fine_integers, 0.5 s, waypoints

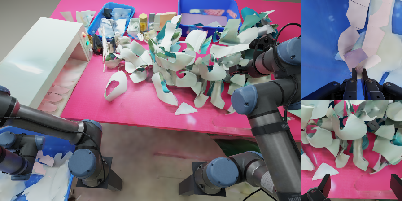R 376 -373 415, 47 -1 -88, -3 -100 0, 88. L 109 813 -102, 5 33 -94, -99 15 0, 9. Camera -140 3 1012, 51 2 -86, 6 -100 1
37582,-37268,41515,30428,-425,7616,8751,10927,81313,-10174,-18644,21727,3224,880

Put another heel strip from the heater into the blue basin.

37581,-37267,41517,30428,-425,7616,8755,11612,75382,-22838,-18656,21739,3189,2
